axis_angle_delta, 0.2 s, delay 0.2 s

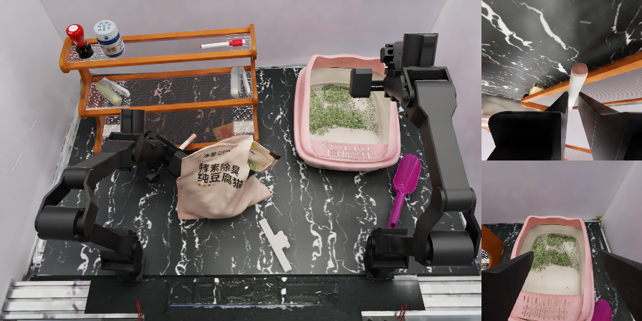R 353 -313 291, 78 -2 -62, -2 -100 0, 86. L 316 207 67, 50 -46 -74, 64 77 -4, 8. Camera -270 -11 951, 53 4 -85, 0 -100 -4

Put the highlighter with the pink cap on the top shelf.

right position: 0.0 0.0 0.0; rotation: 0.22 -0.96 0.15 0.1
left position: -0.6 0.0 0.4; rotation: 0.70 -0.09 -0.71 0.8; gripper: 0.1
